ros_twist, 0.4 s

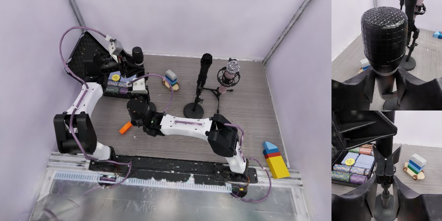R 297 168 254, 99 10 -1, 10 -99 2, 27. L 370 176 314, 36 -93 2, -93 -35 4, 34. Camera -165 33 912, 47 2 -88, 7 -100 1

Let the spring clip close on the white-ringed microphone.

right_twist: {linear: {x: 0.000, y: -0.001, z: 0.000}, angular: {x: -0.01, y: 0.00, z: 0.00}}
right_gripper: {position: 0.000}
left_twist: {linear: {x: -0.008, y: -0.001, z: -0.023}, angular: {x: -0.01, y: 0.01, z: 0.00}}
left_gripper: {position: 0.000}
